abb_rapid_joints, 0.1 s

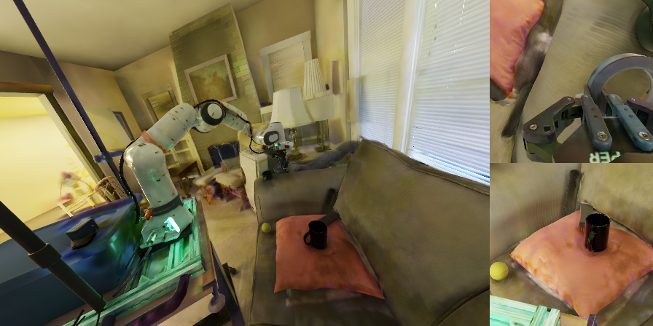R joints 25 62 -15 -72 19 133 12, 714 182 326, -1 0 -100, 12 99 0, 17. Camera 198 -647 797, 27 90 -34, 90 -36 -25
MoveAbsJ [25.1,62.4,-14.9,-72.4,18.6,132.6,11.7], vmax, fine, tool0;
g_MoveTo 16.7;

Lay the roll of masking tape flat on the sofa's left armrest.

MoveAbsJ [24.5,72.9,-14.9,-59.5,18.4,130.5,14.9], vmax, fine, tool0;
g_MoveTo 0.0;
